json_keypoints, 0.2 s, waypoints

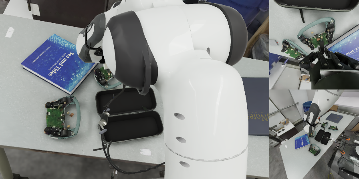R 675 70 79, 25 4 -97, -19 98 -1, 18. Camera 10 199 888, 52 -23 -82, -13 -97 18
{"arm": {"points": [644.7, 65.4, 194.9, 678.3, 51.3, 79.0, 671.0, 88.9, 78.6]}}

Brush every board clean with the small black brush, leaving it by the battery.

{"arm": {"points": [618.5, 58.9, 189.9, 650.4, 53.7, 73.9, 646.7, 73.4, 73.7]}}
